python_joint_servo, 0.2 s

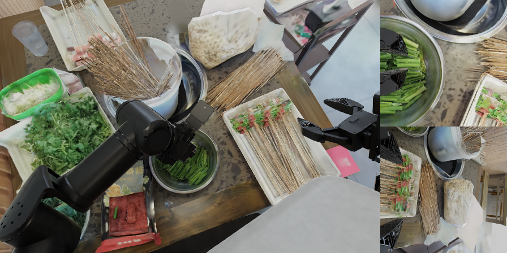R joints 18 -8 -27 -153 19 71 61, 378 -329 235, 78 24 -58, 29 -96 -1, 92. L joints -56 23 -68 -93 84 76 37, 426 4 62, 26 -19 -95, -81 -58 -11, 23. Camera 162 66 875, 37 -11 -92, -28 -96 0
right.servo_j([0.313, -0.133, -0.471, -2.679, 0.324, 1.239, 1.067])
right.gripper.move(0.092)
left.servo_j([-0.972, 0.398, -1.190, -1.625, 1.471, 1.335, 0.652])
left.gripper.move(0.023)

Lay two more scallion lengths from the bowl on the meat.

left.servo_j([-0.966, 0.397, -1.210, -1.616, 1.432, 1.311, 0.621])
